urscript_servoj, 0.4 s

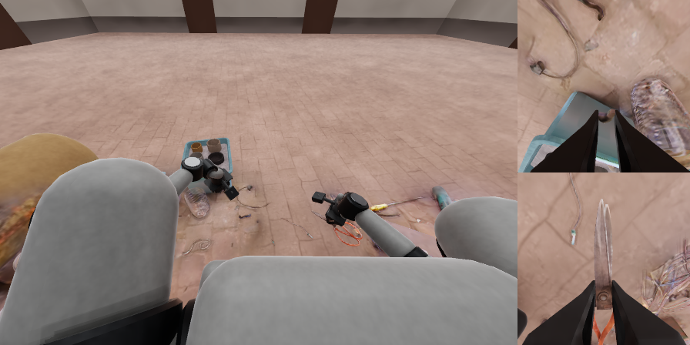R joints 11 43 -18 -125 -47 65 -73, 412 -237 114, 8 8 -99, 80 -60 2, 18. L joints -15 41 -22 -96 -61 -25 -73, 532 233 160, 16 4 -99, -69 72 -8, 17. Torso joints 22. Base. Camera 65 61 751, 70 0 -71, 1 -100 0
servoj([0.1843, 0.7457, -0.3142, -2.1890, -0.8137, 1.1333, -1.2766]) # right
rq_move(204) # right
servoj([-0.2648, 0.7172, -0.3914, -1.6839, -1.0661, -0.4383, -1.2825]) # left
rq_move(205) # left
set_torso([0.022])
set_base([0.000, 0.000, 0.0000])

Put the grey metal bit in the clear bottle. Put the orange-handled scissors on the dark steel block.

servoj([0.3534, 0.9562, 0.1029, -2.2047, -0.5697, 0.7707, -1.3249]) # right
rq_move(255) # right
servoj([-0.2269, 0.7883, -0.2734, -1.7103, -0.8725, -0.2425, -1.3969]) # left
rq_move(255) # left
set_base([0.000, 0.000, -0.0002])
